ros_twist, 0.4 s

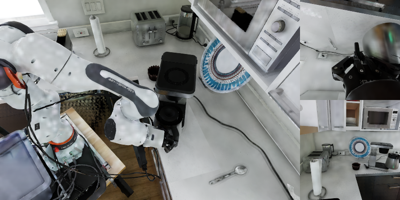R 351 -445 152, 64 -35 -68, 43 90 -6, 18. Camera 39 -602 873, 43 44 -79, 71 -70 0

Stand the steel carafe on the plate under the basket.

twist: {linear: {x: 0.024, y: 0.014, z: -0.001}, angular: {x: 0.00, y: -0.02, z: 0.01}}
gripper: {position: 0.000}
